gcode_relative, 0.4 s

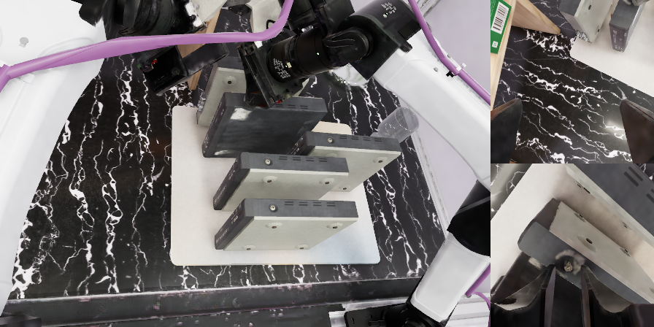R 373 -24 206, 40 29 -87, 60 -80 1, 23. L 372 125 307, 45 -64 -62, -89 -38 -26, 86. Camera 5 202 697, 42 -33 -85, -14 -94 29

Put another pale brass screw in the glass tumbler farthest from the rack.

T1 G91 G1 X0.2 Y0.0 Z1.5 A0.3 B-0.2 C0.0 S0.0
T2 G91 G1 X0.0 Y0.0 Z0.0 A0.0 B0.0 C0.0 S87.2
